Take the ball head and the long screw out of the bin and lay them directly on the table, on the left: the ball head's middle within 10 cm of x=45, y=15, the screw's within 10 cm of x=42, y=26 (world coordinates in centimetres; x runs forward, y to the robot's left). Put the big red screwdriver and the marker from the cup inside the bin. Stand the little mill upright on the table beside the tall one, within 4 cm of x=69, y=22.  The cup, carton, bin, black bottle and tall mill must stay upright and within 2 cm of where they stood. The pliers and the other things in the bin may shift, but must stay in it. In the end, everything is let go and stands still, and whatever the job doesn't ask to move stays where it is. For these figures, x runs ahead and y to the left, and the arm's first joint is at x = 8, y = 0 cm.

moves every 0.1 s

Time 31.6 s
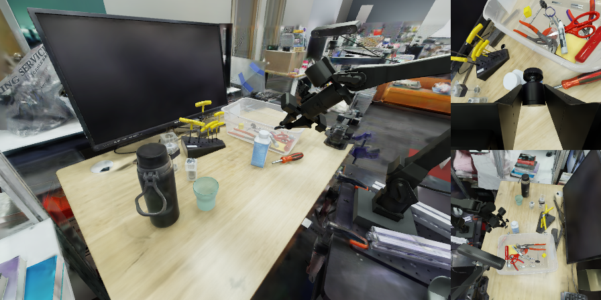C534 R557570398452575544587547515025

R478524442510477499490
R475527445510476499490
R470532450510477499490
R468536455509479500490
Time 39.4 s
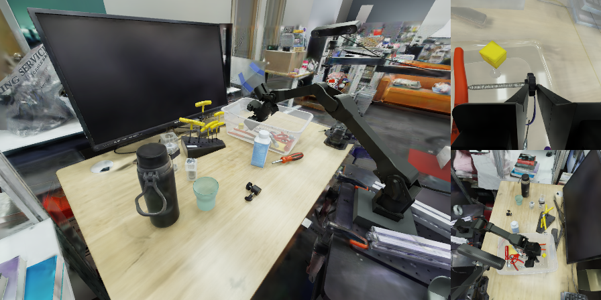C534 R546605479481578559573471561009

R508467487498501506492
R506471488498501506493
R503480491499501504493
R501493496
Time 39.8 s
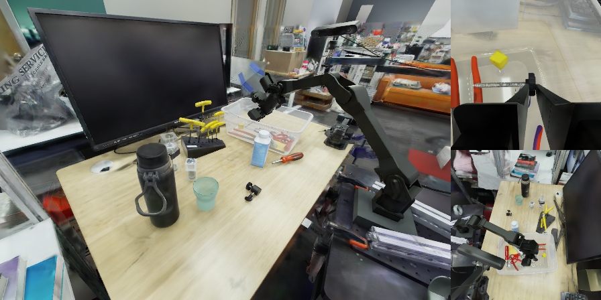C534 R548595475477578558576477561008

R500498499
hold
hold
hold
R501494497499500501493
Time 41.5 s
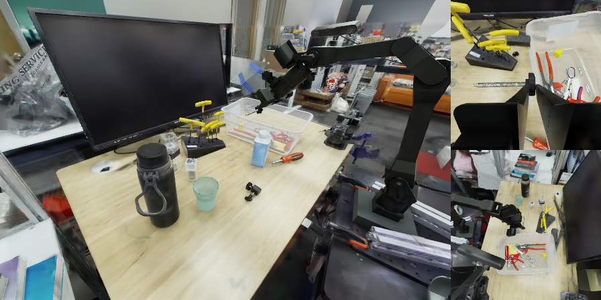C534 R538562422450577540565503576008

R482506433500485499493
R483512434502484498493
R484515435502484498493
R485520435502483498493
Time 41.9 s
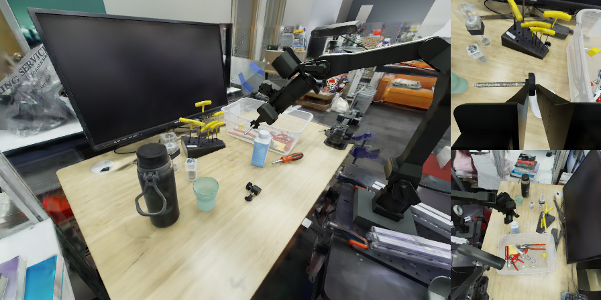C534 R531567394445578528547501589008

R486523436503482498493
R487527437503482497493
R488529438504482497493
R489532440504482498493
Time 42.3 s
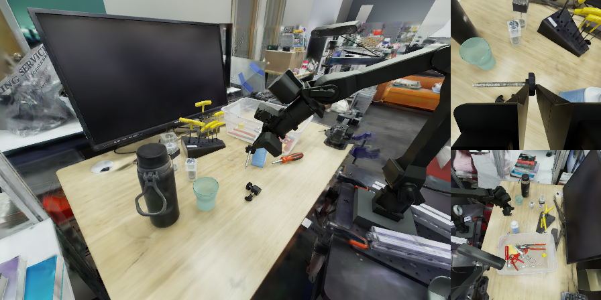C534 R526578369441579517523496597008

R490534440504482498493
R491537441504482497493
R492538443505483498493
R493538449504485498493
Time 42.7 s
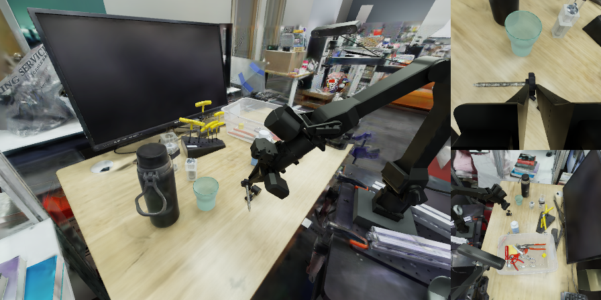C534 R522592345441580507498490599008

R494538455504487499493
R496534470503491499493
R497529483502494499493
R499520494
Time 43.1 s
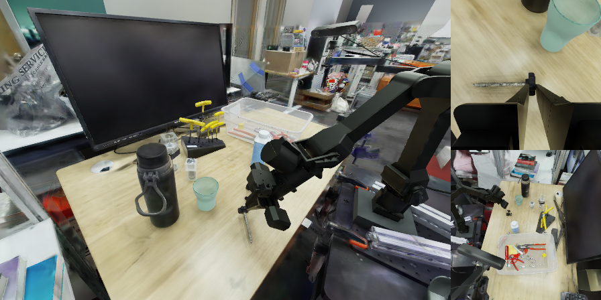C534 R521605335441581503486486598008

R500514497
R500506500500500501521
R500503500500500500521
R500501500500500500519
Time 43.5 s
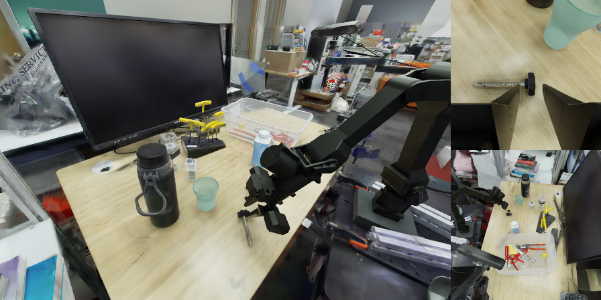C534 R521607334441581502485486598030

hold
hold
hold
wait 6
R504495500
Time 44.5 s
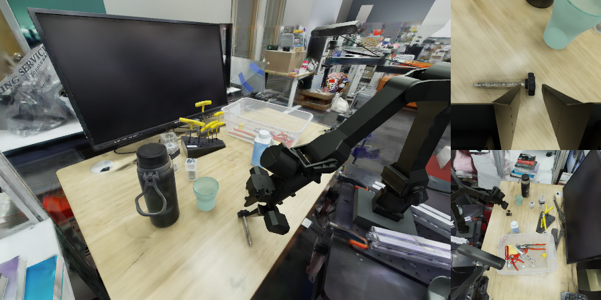C534 R521607334441581502485486598028

R508492500
R518484504500500500540
R526478509500500500540
R537482523500500502532
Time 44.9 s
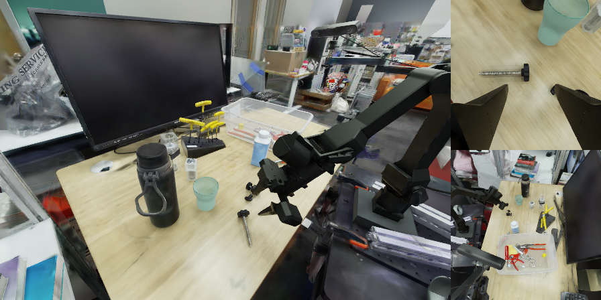C534 R529600337440580503486486598068

R544489534501501503511
R549494544501503504500
R550496547501504505500
R551498550502508506500
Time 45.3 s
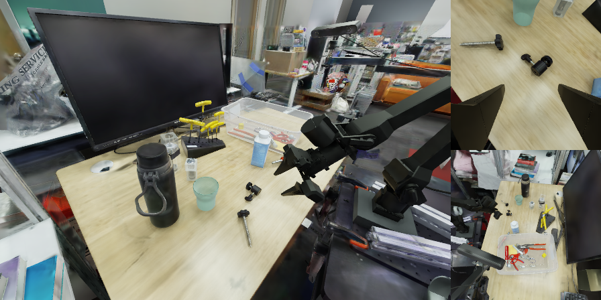C534 R549597355436576506492485599073

R550498549504510506500
R549499550505514506500
R550499550506516506500
R551499551507518505500
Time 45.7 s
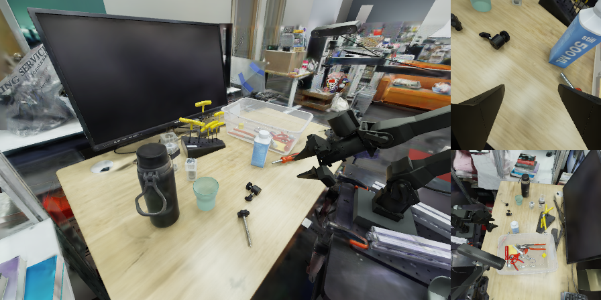C534 R569596375432569525514478597073

R551499551508519505500
R547500550510519504500
R544501548510518503500
R528504538508512501500
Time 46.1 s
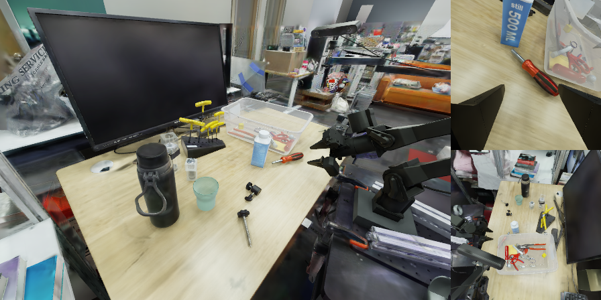C534 R587596395439561550539468587073

R514507529505507500500
R501507516502503500500
R498505510
R497503503
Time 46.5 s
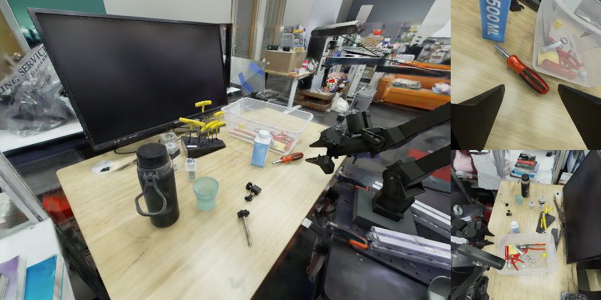C534 R588599401441560554542466584073

hold
hold
hold
R497503502
R495506505
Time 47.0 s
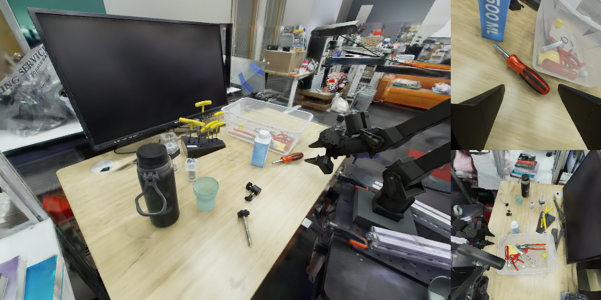C534 R587600401441560554542466584073

R489511511
R484516515499500499500
R482517516
R484516516
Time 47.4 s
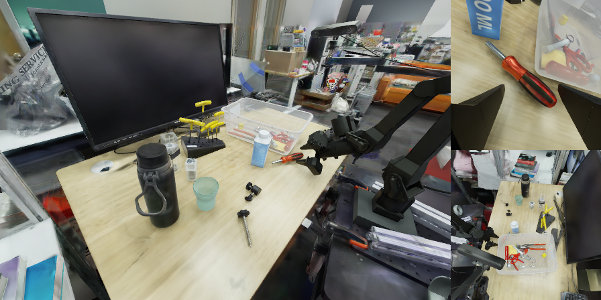C534 R581606407442561553542466584073

R488512512
R491509509
R495504505
R498500502
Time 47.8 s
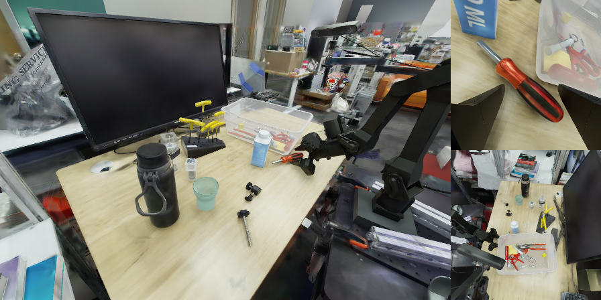C534 R578610410442561553542466584073

hold
hold
R500501500500500500471
R500503501500500500471
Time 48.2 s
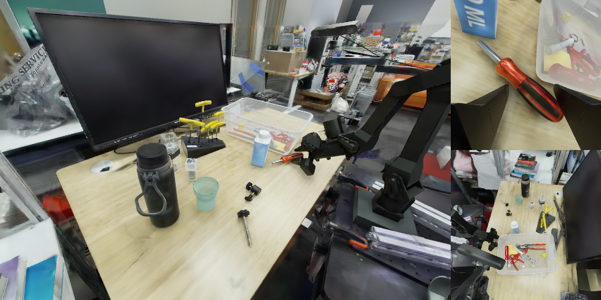C534 R578609410442561554542466584050

R500505500500500500479
R500506500
R500505499499500500461
R500503498499500500460
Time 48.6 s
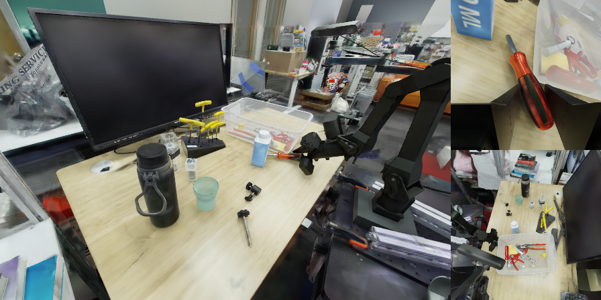C534 R578610411441559555542464583029

R501504497499499499471
R501503497499499499473
R501504497499500499473
R501503497499500499473
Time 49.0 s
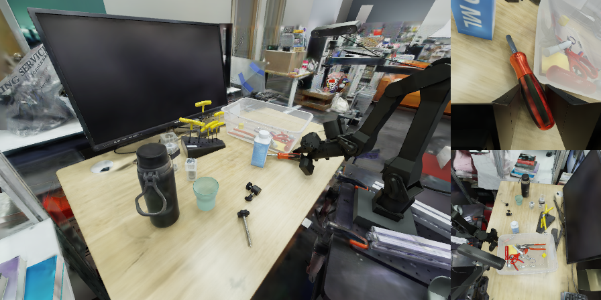C534 R578610411441559555542464583029

R504500495
R508498491
R511489486497501500490
R513481481497501501490
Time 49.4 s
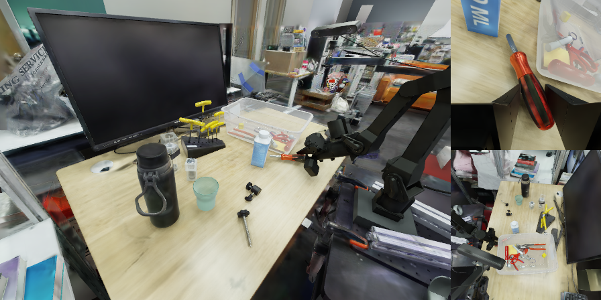C534 R582607406442562553542467584028

R511477481497502502490
R508477482497502503490
R505483488497502502490
R503488493
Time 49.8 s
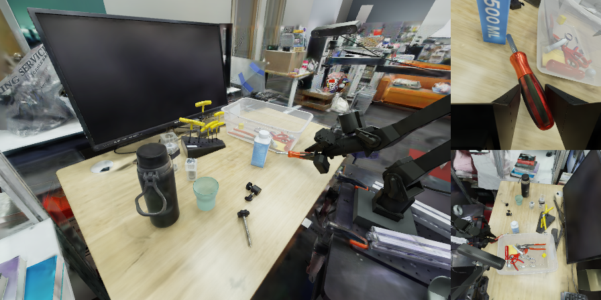C534 R585600400442563552545472585028

R500493497
R499497500
hold
hold
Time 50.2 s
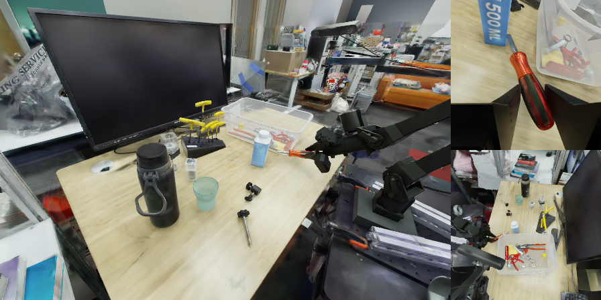C534 R585599400442562552545472584028

hold
hold
R500496499499500501490
R501493497
R502485496498501502490
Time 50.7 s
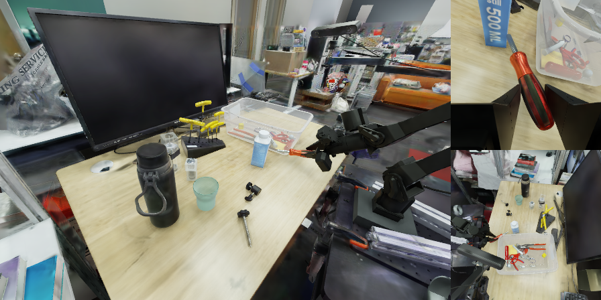C534 R585597399442562552546473585028

R503480493496502503490
R502466493493504504490
R501456493491505505490
R496453502489506506490
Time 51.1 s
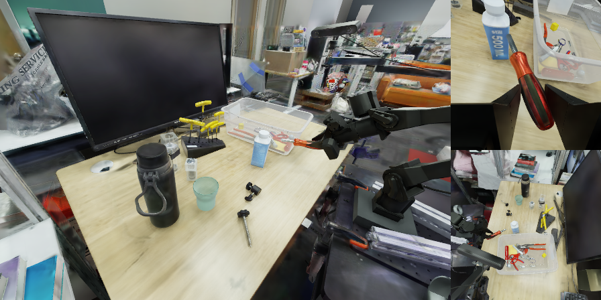C534 R585583397441564549552485584028

R492456510488507506490
R484465527487509505490
R477473539486510505490
R473485551485512505490
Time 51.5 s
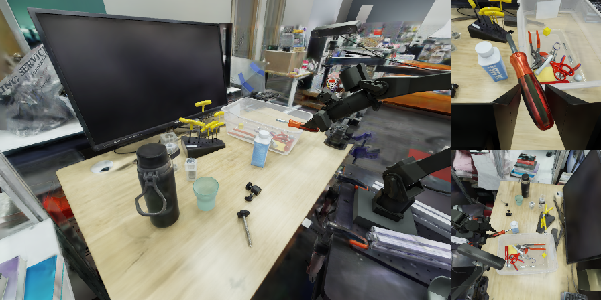C534 R578570409442569544564504577028

R472493556485513504490
R473505558487514504490
R473510559488514504490
R475519558489514503490
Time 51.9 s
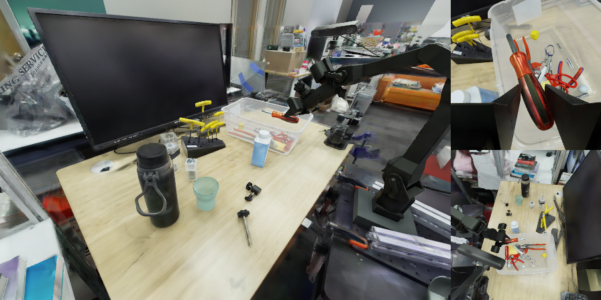C534 R567573433447574542577520561028

R475522557490514503490
R476529553491513503490
R475531551492513503490
R474536547494513503490
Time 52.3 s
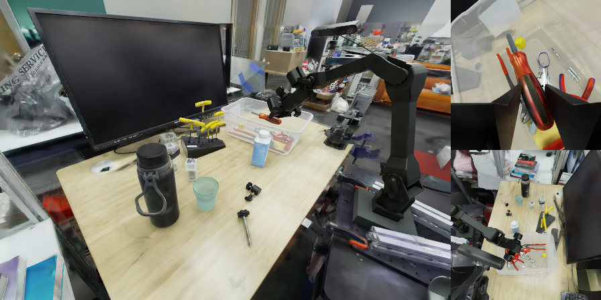C534 R559584451452577541585529545028

R473540544495512502490
R476541535496510502490
R479539529498508501490
R486532518499505500490
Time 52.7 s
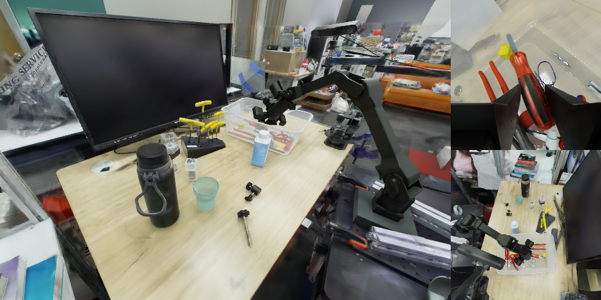C534 R549603466458579544590532529028

R492526511500503500490
R497518505
R499512503
R500506500
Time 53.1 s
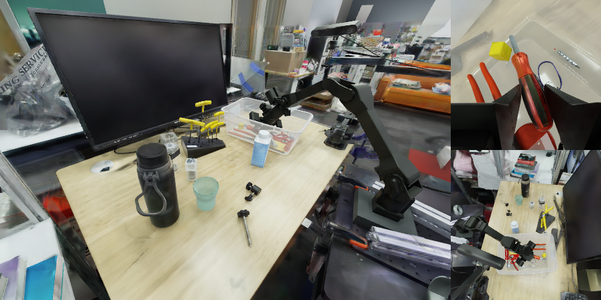C534 R547609468458578545590532528027

R500503500
R501502499
R501502499
R501502499
R501503499
hold
R501502499
hold
R500501500499500500522
R500501500499500500522
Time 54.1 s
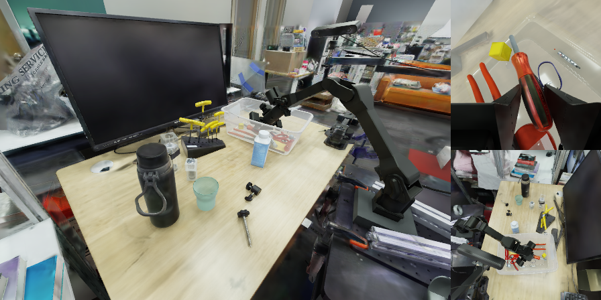C534 R547609468458579545590532528037

R500501500500500500521
R499498501
R499498500
R500498501
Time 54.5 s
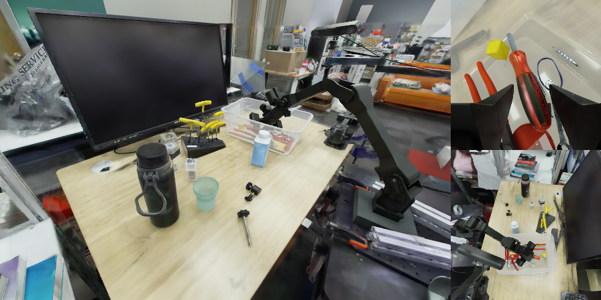C534 R547610468458579545591532528048

hold
hold
R502495497
R505491495
R514482491501501499500
